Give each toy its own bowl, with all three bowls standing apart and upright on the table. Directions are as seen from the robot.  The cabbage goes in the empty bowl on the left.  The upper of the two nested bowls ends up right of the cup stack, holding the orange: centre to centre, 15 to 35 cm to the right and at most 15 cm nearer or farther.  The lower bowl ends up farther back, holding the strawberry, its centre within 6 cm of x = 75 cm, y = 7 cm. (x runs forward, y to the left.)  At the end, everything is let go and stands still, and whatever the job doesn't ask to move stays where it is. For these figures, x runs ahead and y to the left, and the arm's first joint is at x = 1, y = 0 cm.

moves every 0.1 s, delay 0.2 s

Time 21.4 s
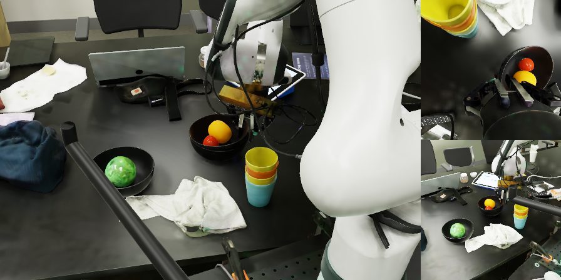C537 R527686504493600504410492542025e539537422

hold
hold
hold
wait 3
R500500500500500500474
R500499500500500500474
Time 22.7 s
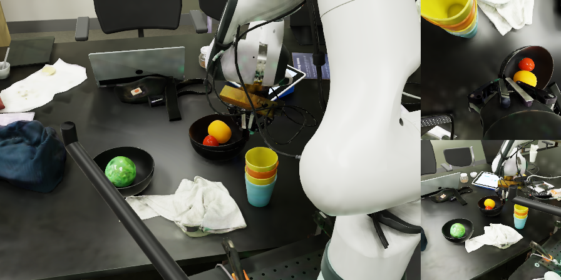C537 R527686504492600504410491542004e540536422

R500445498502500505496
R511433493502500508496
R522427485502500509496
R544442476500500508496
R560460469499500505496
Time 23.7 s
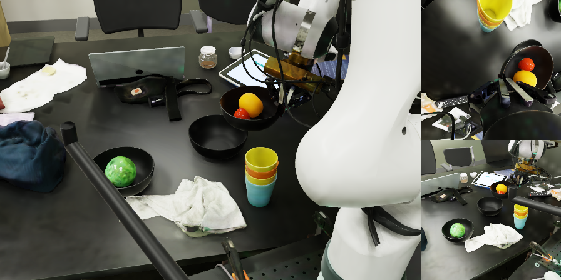C537 R557666501484598509411482542003e557523412

R568511474
R561523477
R554534480
R539545485
R526552492
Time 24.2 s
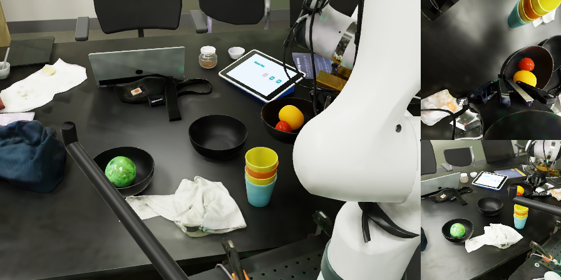C537 R581672494483598509411481542003e565525414

R511546500
R503538504
R499527506
R499518507
R500509506
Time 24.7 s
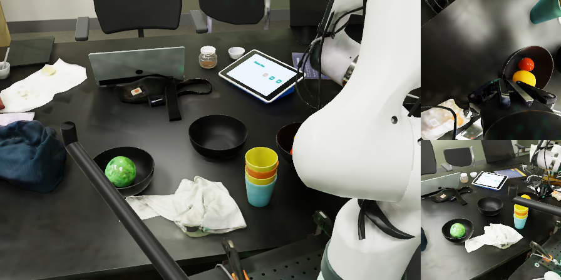C537 R587689491483598507411482542003e570533422

R501502505
R501499503
R501499502
hold
hold
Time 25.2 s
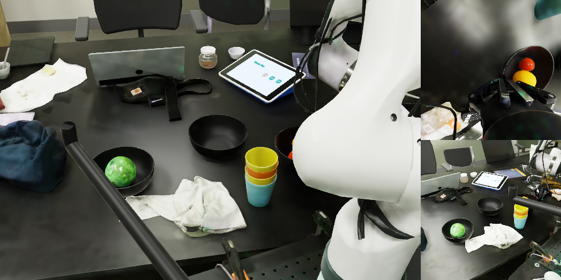C537 R587691492483598508411481541003e571536424

hold
hold
hold
hold
hold
hold
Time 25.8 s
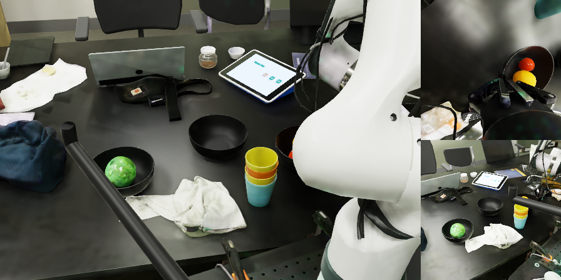C537 R587691492483598508411481542003e571536424

R499499500500500500520
R500499500500500500520
R502488499499501500520
R504477497499501500511
R495463497496511496515
R485453496493521493513
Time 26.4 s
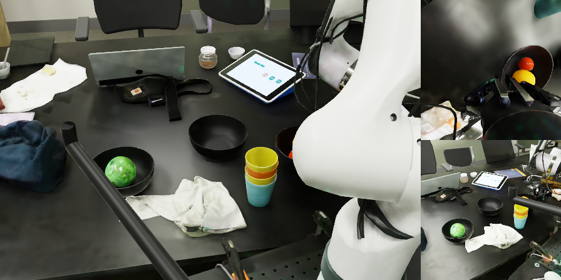C537 R588690493483598509411481541024e569534423

R462462496491526492522
R442476496490526492515
R433491495490525492517
R437502494490525491509
R454505494491521492511
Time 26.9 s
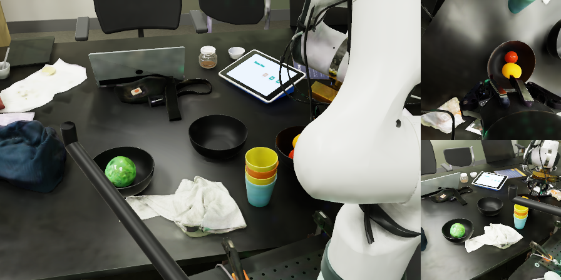C537 R575679498492599507424489564049e558530420

R470506495493517493500
R490504495494511495500
R503502496495507496500
R509501496496505497500
R509500496496504497500
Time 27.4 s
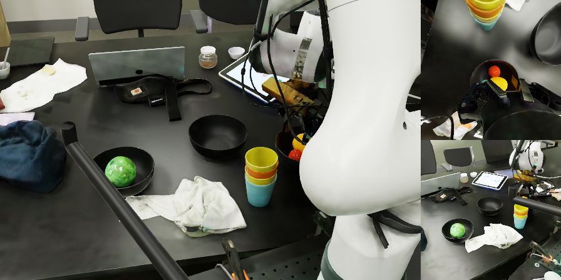C537 R560681497498600503436497577060e545531419

R505500496496503498500
R503501496496502498500
R502501497497501498500
R501501498
hold
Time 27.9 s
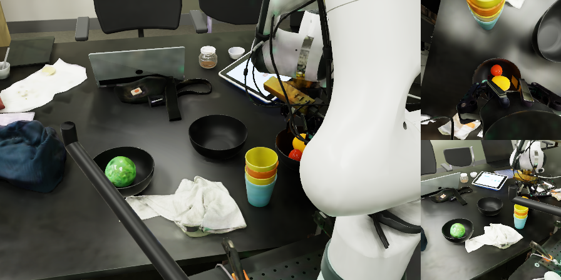C537 R562681497500600500438500578060e545531419

hold
hold
hold
hold
hold
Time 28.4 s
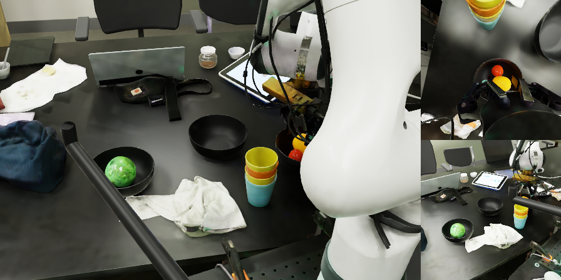C537 R562681496501600499438501579060e544532420

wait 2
R502509500
R503520499
R504532499
R504543501
R502544504
R500543505
R499536506503500501500
R497529507503499502500
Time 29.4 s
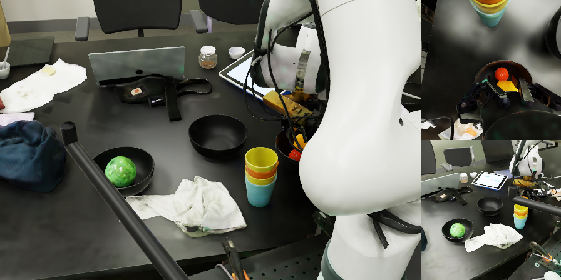C537 R563693494502600496439504579060e544538424

R497518507503499502500
R498510507504499502500
R499504507504499502500
R499502506504499502500
R498501505503499502500
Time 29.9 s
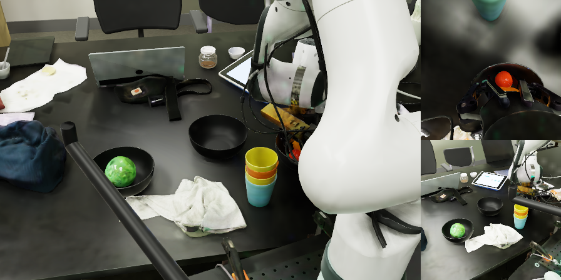C537 R563700494502600497439504579060e544544428

R498501504503499502500
R499501503503500502500
R500501502
hold
hold
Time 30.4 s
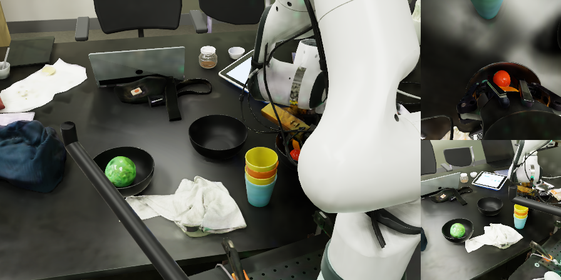C537 R563700496500600500439500579060e545544429

R499500498
R499500498
R499500498
R500500498
R500500498
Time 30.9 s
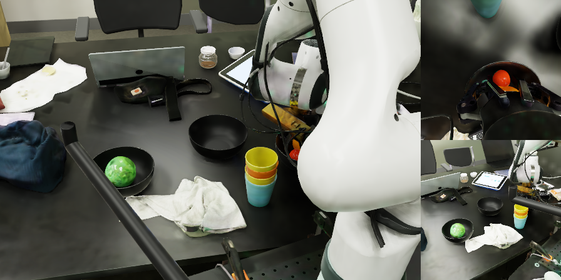C537 R563700496500600500439500579060e546544429

R500500498
hold
hold
hold
hold
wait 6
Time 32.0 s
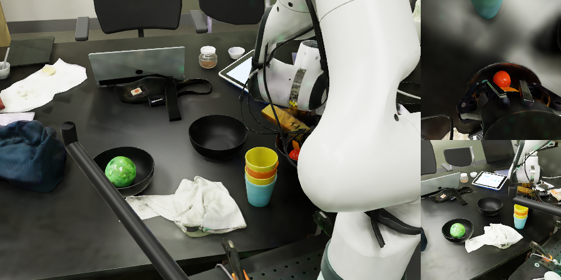C537 R562700496500600500438500579060e545544429

R501499500499500499460
R501499500499500499460
R501498500499500499460
R501499499499500500460
R501489499499500500460
R501479499499500500460
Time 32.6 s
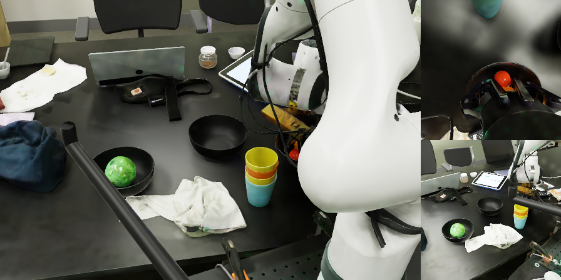C537 R562700496501600500438500579040e545543428

R499460499499500500460
R496444497
R480431501
R464425503499499502490
R442442509499498502490
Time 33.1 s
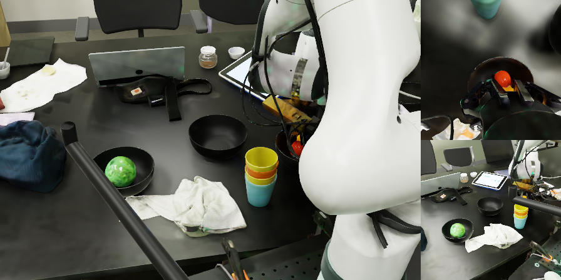C537 R562687499502600501438501579040e542537423

R426462513498496501490
R419483517498496500490
R418497523498496499490
R419506529498496499490
R420512534498495498490
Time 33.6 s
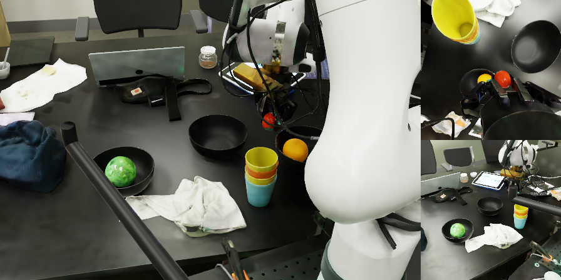C537 R536673503499600501435499576040e536531416

R431530534498495498490
R440547533499495498490
R461560526499496498490
R478567520498496498490
R490558516
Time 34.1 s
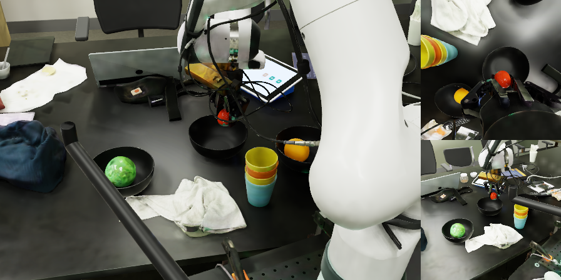C537 R509683510500600500430500572040e526542420

R495547516
R497534515
R496526514
R495517512
R494511511501501503490
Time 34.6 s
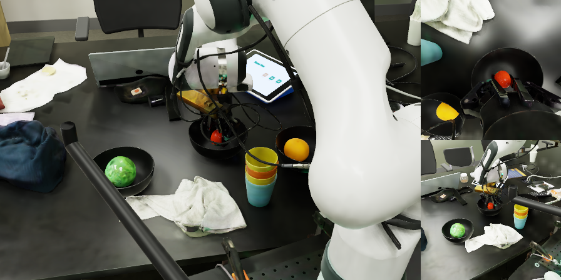C537 R509697512503600498429503570040e522554425

R494507509501501503490
R494505509501501503490
R495505508
R495505507
R496505506
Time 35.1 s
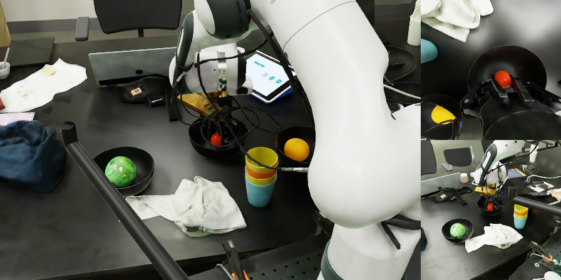C537 R508698513502600499429503570040e522556426

R498504505
R499503503
R499501501
hold
hold
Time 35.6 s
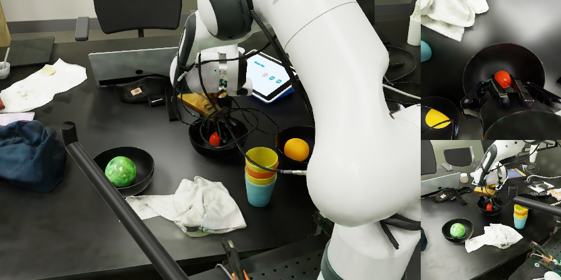C537 R507700515500600499430501571040e523557428

hold
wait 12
R501499499
R502499499500500500516
R502499499500500500516
R501487499500500500516
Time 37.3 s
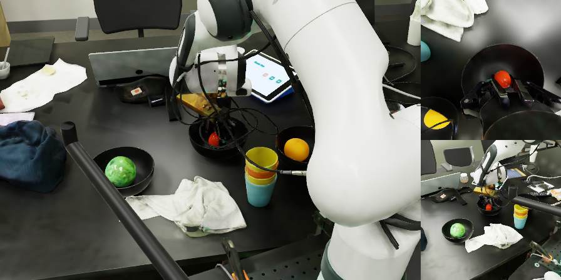C537 R507700515500600499429501571042e523557427

R501476499500500500511
R502456496503500502495
R504441492505500505493
R517446477507500508486
R530457463509500511492
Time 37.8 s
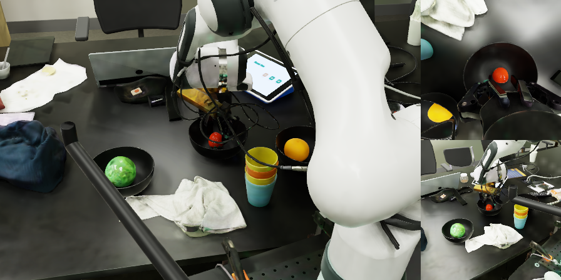C537 R507692516499600503429498571049e525552425

R540476450509500511487
R545490444508499511494
R537495451507499509492
R528495462505499507500
R514492478504499504500
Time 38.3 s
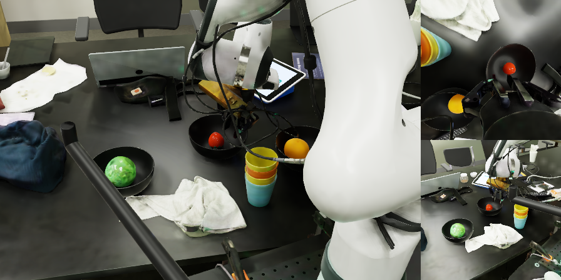C537 R522684502486598515431480570033e536536420

R503491490502499503500
R495492497
R493493501
R494495502
R496495503
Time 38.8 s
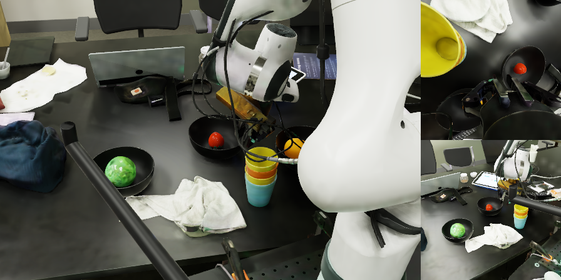C537 R525683497484597516431478569031e543532419

R497496502
R499497502
R500498501
hold
hold
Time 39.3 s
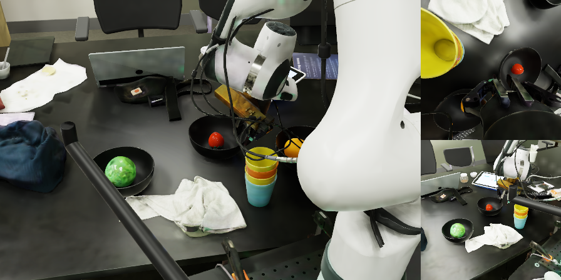C537 R524682498483597517431476569031e544532419

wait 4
R498510503
R495519506
R494527508
R494535510
R495536512
R496534513
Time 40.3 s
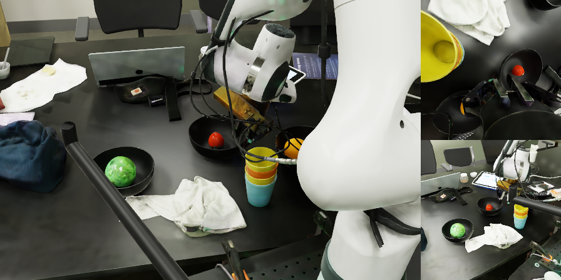C537 R523685497483597516431477569031e544533421

R498526513
R498517512
R498511511502501500468
R498507510502500500468
R498507509501500500471
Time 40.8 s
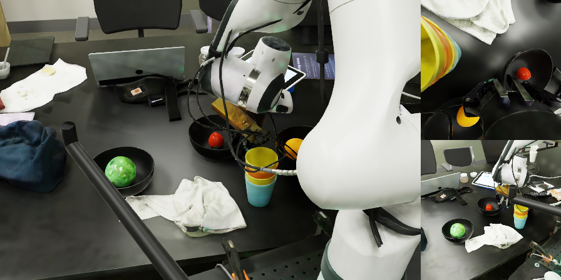C537 R522692498483597516431477569029e543538425

R499507508501500501481
R499497508501501501491
R499486508
R489479513
R478474517
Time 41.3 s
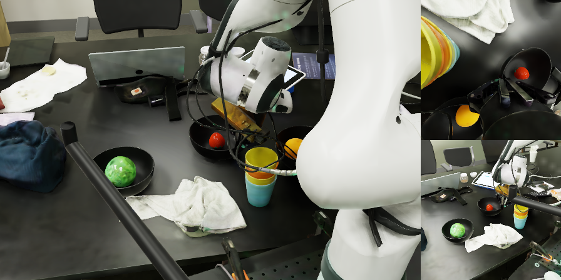C537 R522691499483597517431476568002e542538424

R462477523
R449483527
R443492529
R443500531
R453510529498501498497
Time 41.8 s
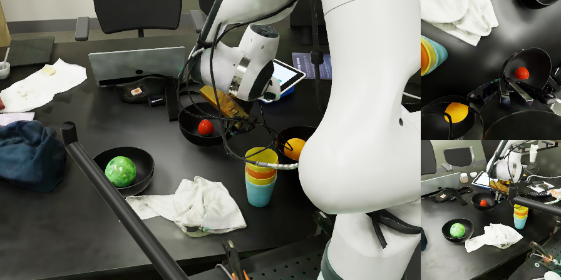C537 R509683506481596519431473567002e537538422

R463518527498501497497
R478524522498501497497
R488527518498502497497
R495527513498502498497
R498526510499501498497
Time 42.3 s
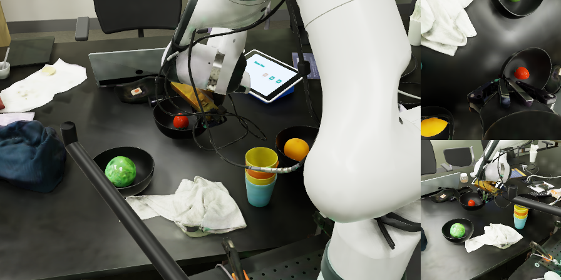C537 R495686512481596518431474567002e529543422

R499519508
R499512508
R499506508
R499503508
R499503507
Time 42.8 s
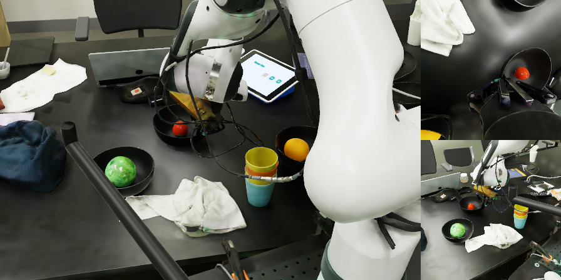C537 R495692513482597517431475568002e527548425

R500504506
R500504504
R501503502
R501503500
R501502498
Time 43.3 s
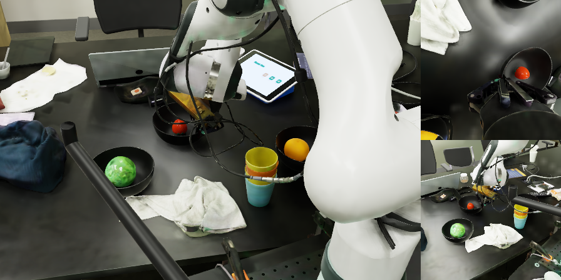C537 R494692515482597518431474568002e527549425

R500502497
R500502497
R500502497
R500502497
R500502497
R500502497
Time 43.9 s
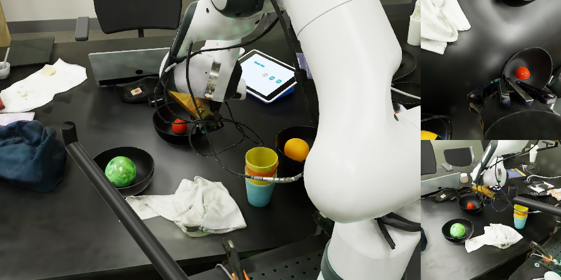C537 R494692515482597518431475568002e527550426

R501502497
R501502497
R500502497
R500502497499500500529
R500502497499500500529
R502491496499500500528
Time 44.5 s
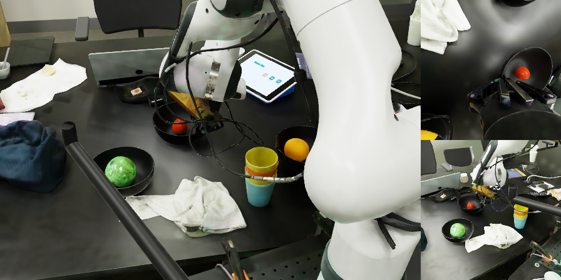C537 R494693515483597517431476568009e526550425

R504476499501501500518
R506454497501501500529
R508435493501500501521
R509423487501500501540
R511419482501500501533
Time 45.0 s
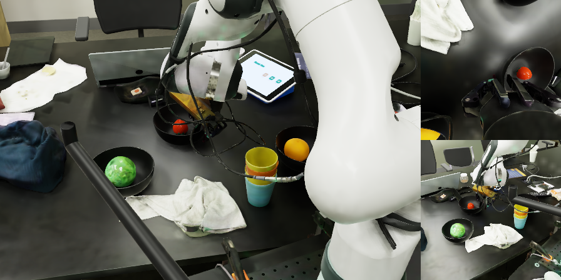C537 R496688515484597517431477568047e527545422

R510430480500500501533
R509443480500501501524
R506462483500501501515
R504476487500500501506
R502485490
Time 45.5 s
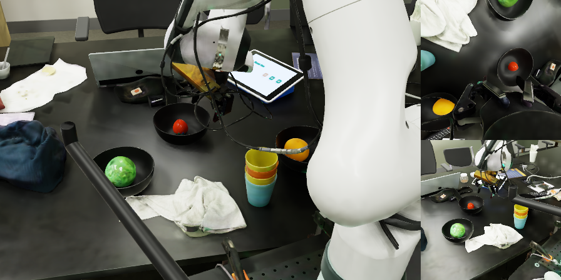C537 R499669512484597517431477569085e529534416

R502488494
R501487496
R500486497
R500487497
R500489497
